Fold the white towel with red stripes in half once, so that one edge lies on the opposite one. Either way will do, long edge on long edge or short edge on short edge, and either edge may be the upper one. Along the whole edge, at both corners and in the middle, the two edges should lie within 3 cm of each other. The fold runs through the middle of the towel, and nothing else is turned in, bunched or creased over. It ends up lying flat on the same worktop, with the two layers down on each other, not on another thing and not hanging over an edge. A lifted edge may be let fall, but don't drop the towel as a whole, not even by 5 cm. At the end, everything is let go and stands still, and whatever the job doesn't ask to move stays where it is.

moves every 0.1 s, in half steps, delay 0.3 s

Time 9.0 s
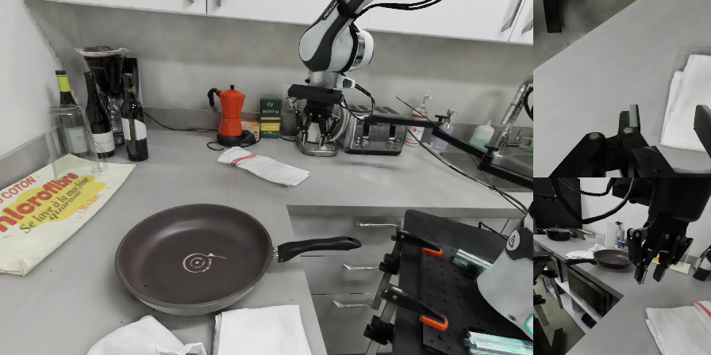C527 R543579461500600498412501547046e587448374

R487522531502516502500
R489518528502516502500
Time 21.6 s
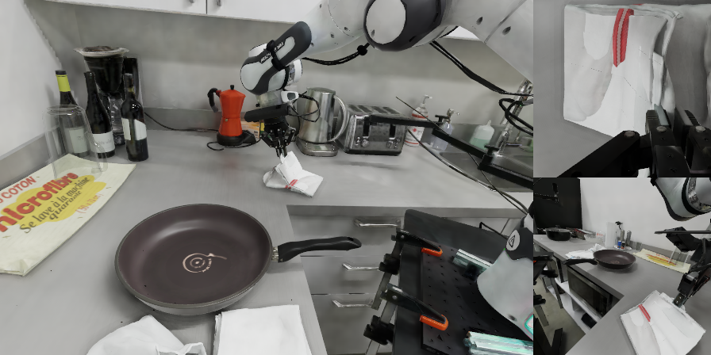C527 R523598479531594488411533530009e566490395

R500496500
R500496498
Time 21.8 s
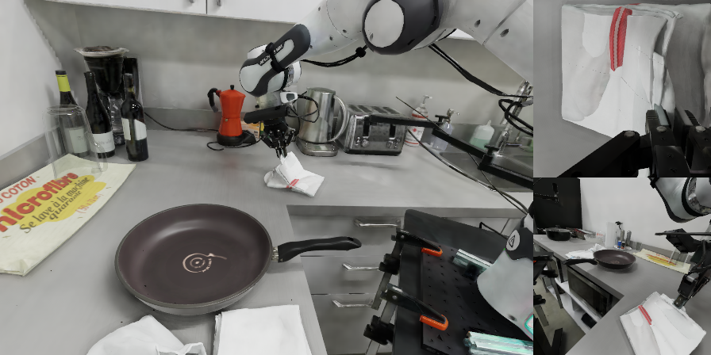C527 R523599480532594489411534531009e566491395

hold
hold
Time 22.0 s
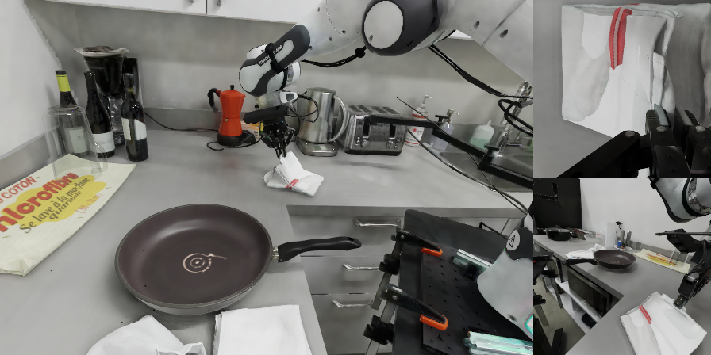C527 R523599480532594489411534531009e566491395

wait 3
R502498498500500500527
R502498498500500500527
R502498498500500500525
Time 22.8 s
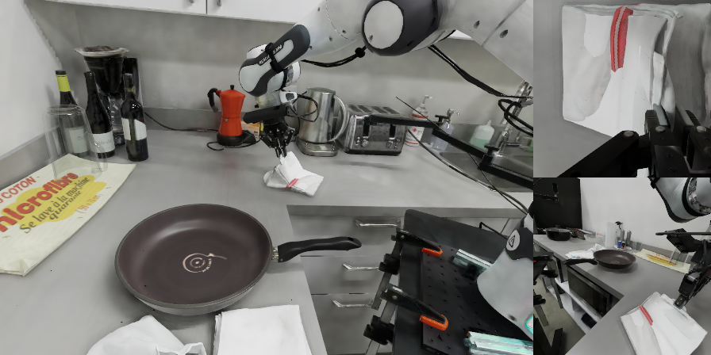C527 R523598480532594489411534530015e566491395

hold
hold
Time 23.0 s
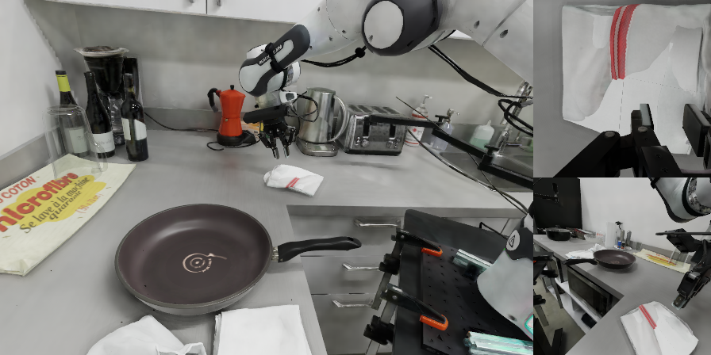C527 R523598480532594489411534530033e566491395

hold
hold
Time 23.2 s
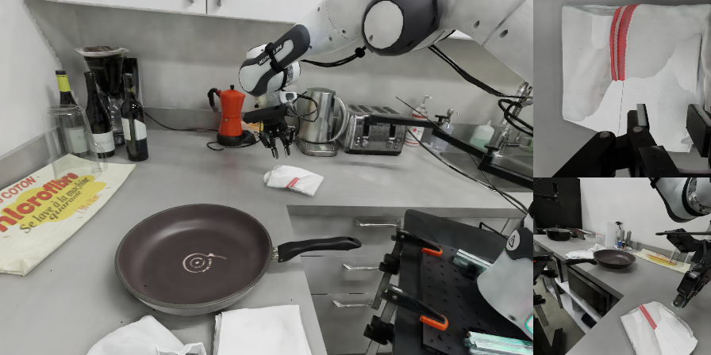C527 R523598480532594489411534530036e566491395

hold
hold
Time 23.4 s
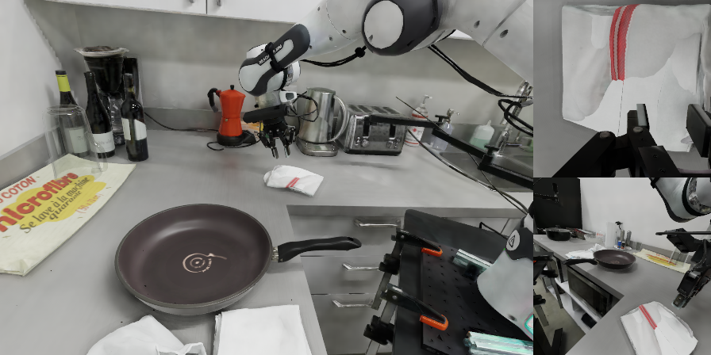C527 R523598480532594489411534530036e566491395

hold
R509472494504500511513
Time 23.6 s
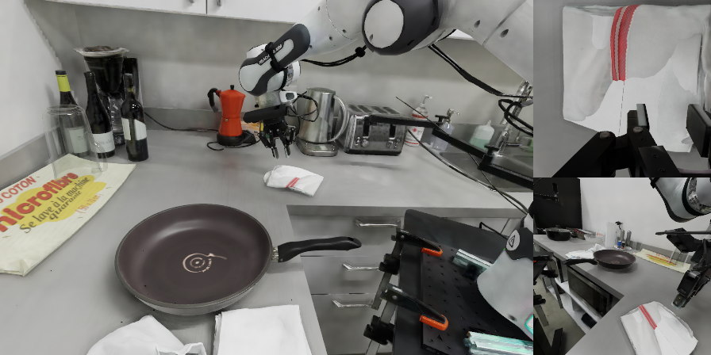C527 R523598480532594489411534530036e566491395

R519444491508500523513
R529420481512500534523
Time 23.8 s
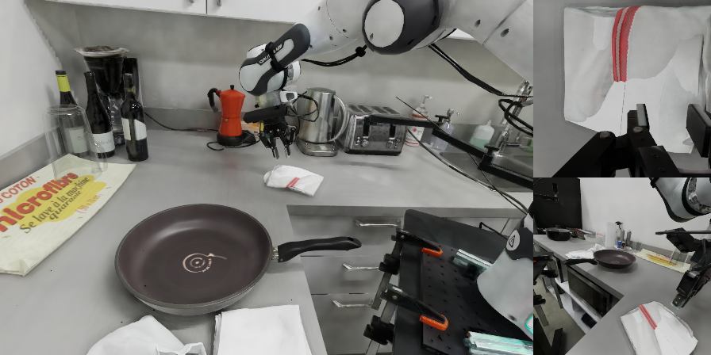C527 R523598480532594489411534530036e566490395

R539404467511500541513
R548400451510500545525
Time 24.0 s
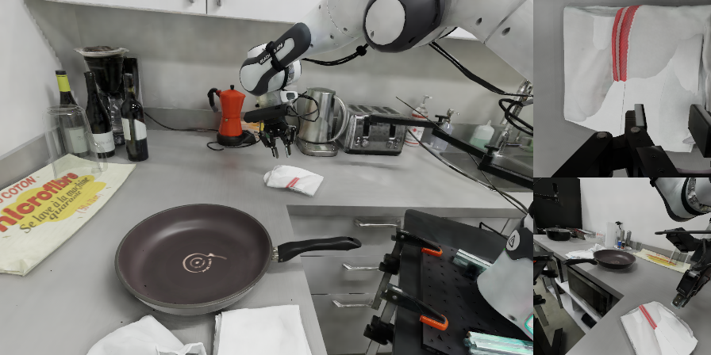C527 R523597480530595490410532531043e566488394

R553402442508500545515
R558404435506498535527
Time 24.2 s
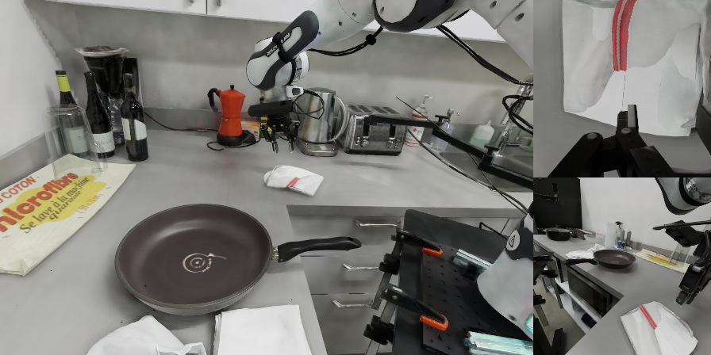C527 R524592481524597494408524532054e569479392

R560404433502498526520
R540432449501498518512
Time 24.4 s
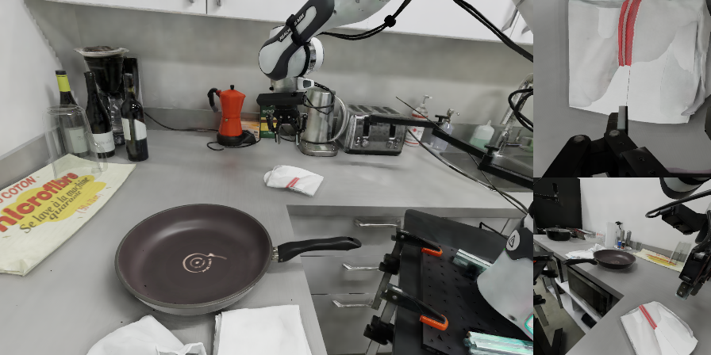C527 R528583479511599498406511533069e576465387

R519460466500498512500
R504484487502498510500
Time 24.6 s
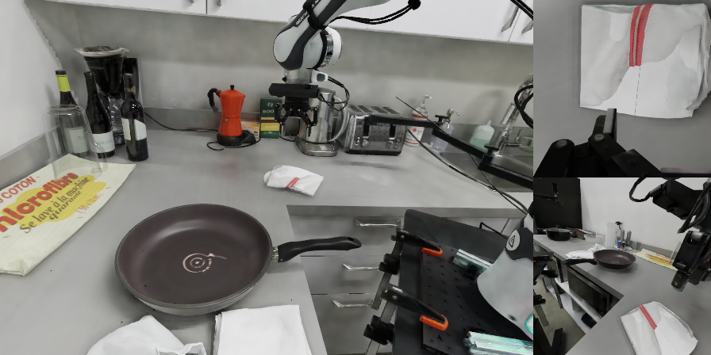C527 R532578476507600499406507533082e580458383

R494500501501498508500
R489506508501498508500
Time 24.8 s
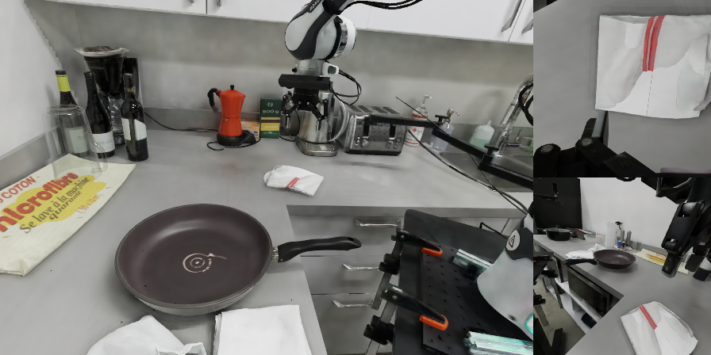C527 R536572472504600499406504533089e585452379

R488504512501500506500
R490502512
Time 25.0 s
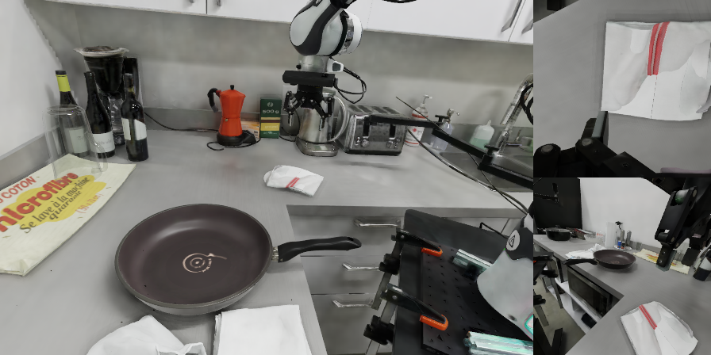C527 R537571469503600499406503533089e587450377

R492500514
R496502511
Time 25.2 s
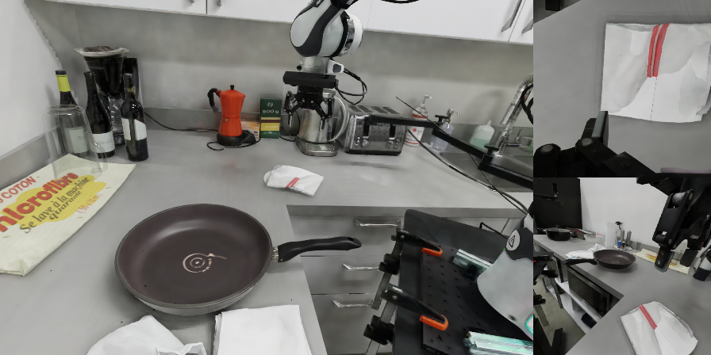C527 R537571469502600499406502533089e587449377

R496502511
R495502509
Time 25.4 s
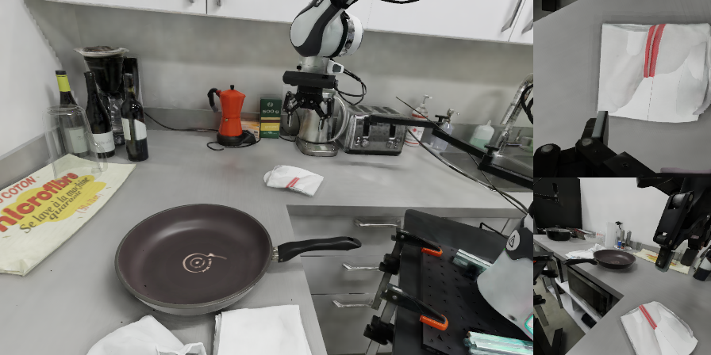C527 R536571469501600499406501533089e587449377

R495502507
R497502505
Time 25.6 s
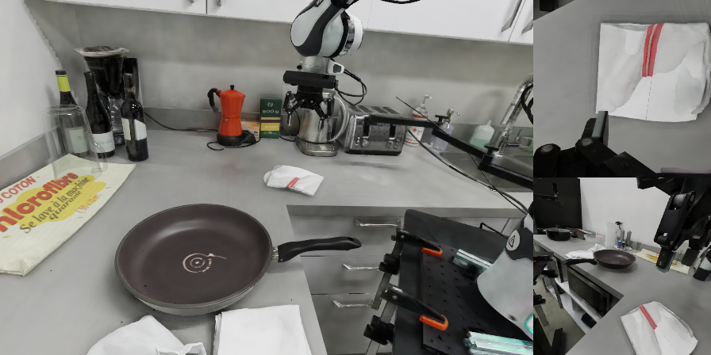C527 R536571470500600499406500533089e587450377

hold
hold
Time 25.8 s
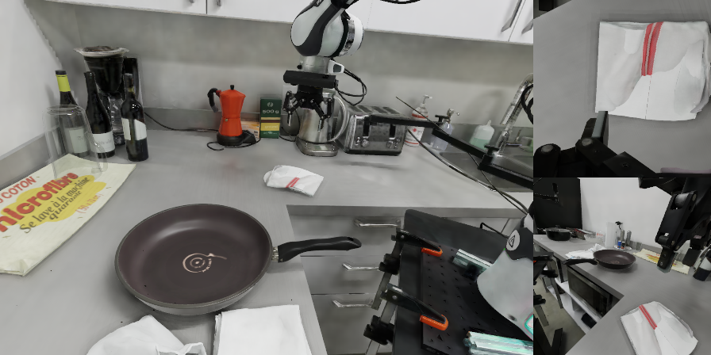C527 R536571470500600500406500533089e587450377

hold
hold
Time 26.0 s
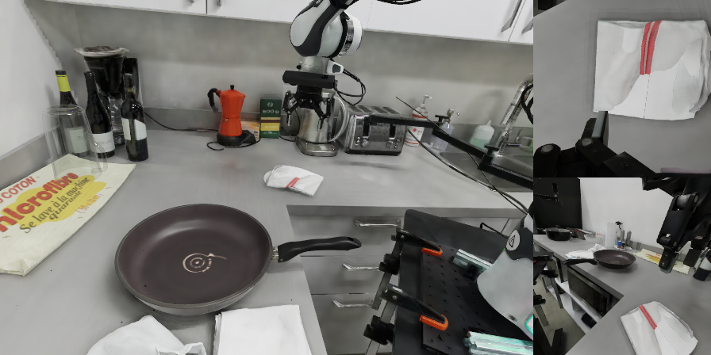C527 R536571471500600500406500533089e587450378

hold
hold
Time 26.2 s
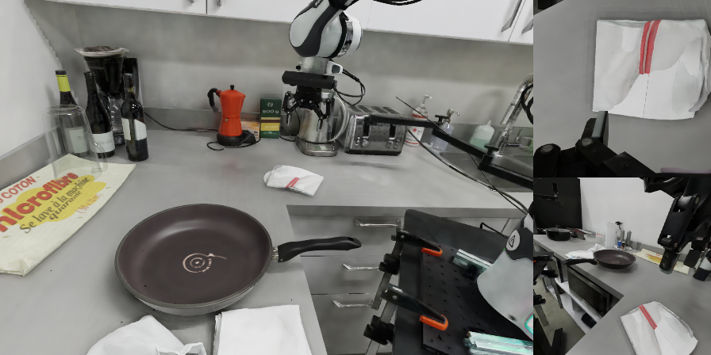C527 R536571471500600500406500533089e587450378

R502498498
R502498498
R502498498
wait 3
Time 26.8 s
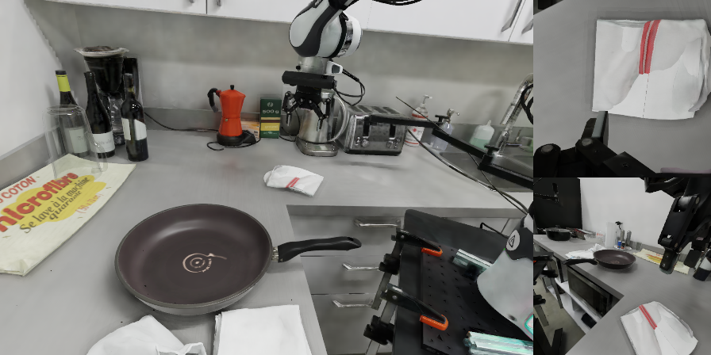C527 R536571471500600500405500533089e586450378

hold
hold
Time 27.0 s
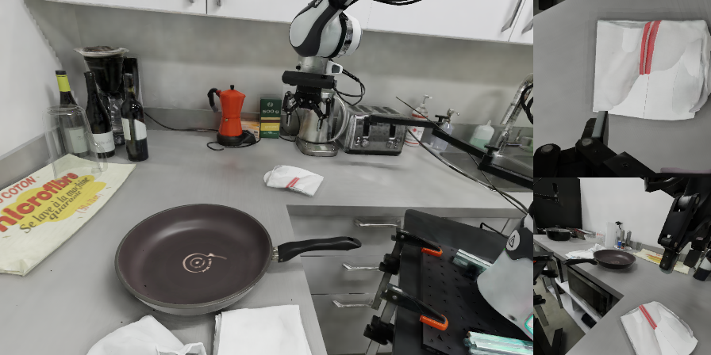C527 R536571471500600499405501533089e586450378

hold
hold
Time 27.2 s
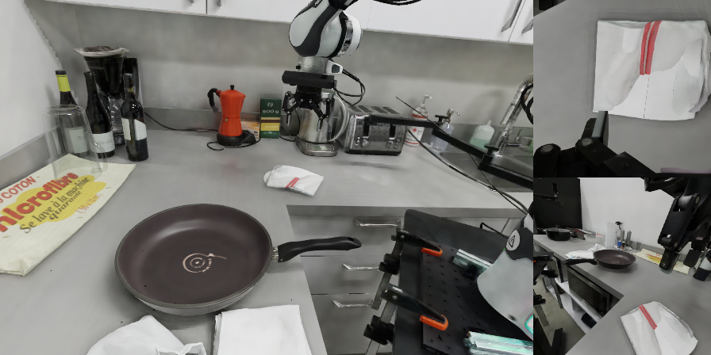C527 R536571471500600499405501533089e586450378

hold
hold
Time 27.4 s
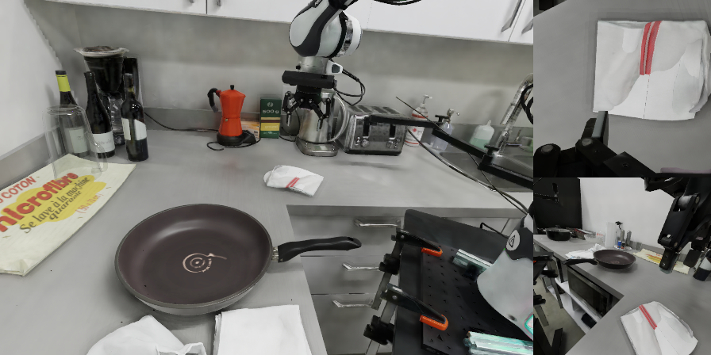C527 R536571471500600499405501533089e586450378

hold
hold
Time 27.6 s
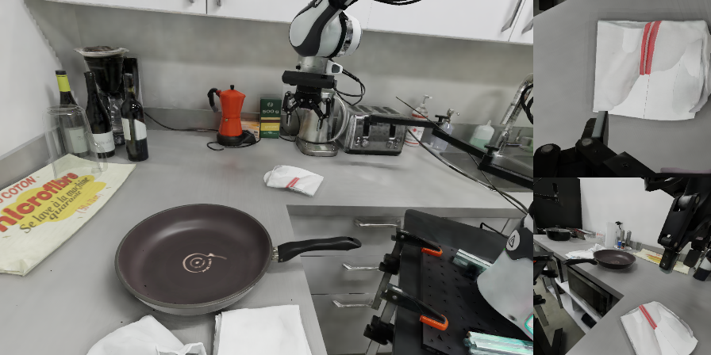C527 R536571471500600499405501533089e586450378

done
